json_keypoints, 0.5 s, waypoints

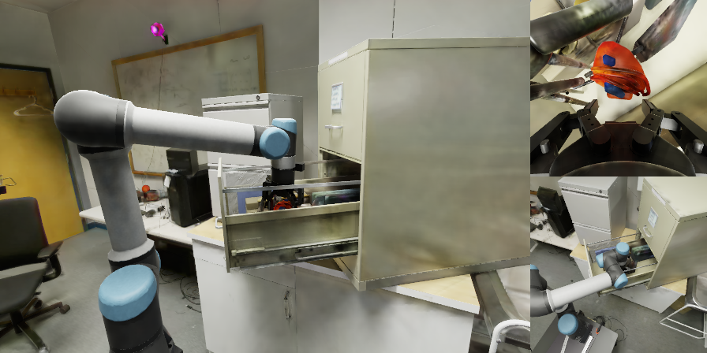R 456 -153 273, 2 8 -100, 8 -99 -8, 76. Camera -253 -555 592, 81 53 -24, 54 -84 -5
{"arm": {"points": [453.9, -162.8, 392.6, 452.2, -105.1, 277.1, 460.3, -200.2, 269.1]}}

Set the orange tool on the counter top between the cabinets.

{"arm": {"points": [442.9, -157.1, 347.3, 462.8, -102.7, 231.7, 463.5, -198.6, 226.6]}}
